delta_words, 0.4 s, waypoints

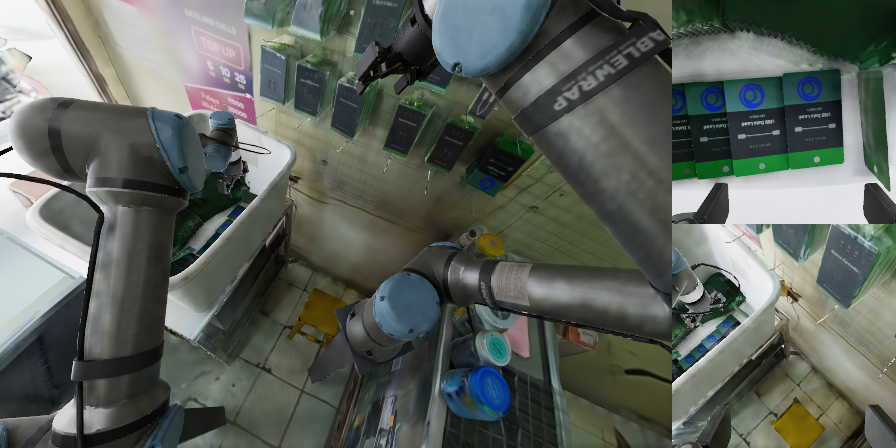R 129 227 515, -20 88 43, 92 2 40, 88. L -265 794 705, 0 100 0, 40 0 92, 87. Camera 663, 15 80 59, 98 -19 0

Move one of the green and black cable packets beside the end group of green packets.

R close 1 L right 16 down 4 away 33 tipaway 0 open 1
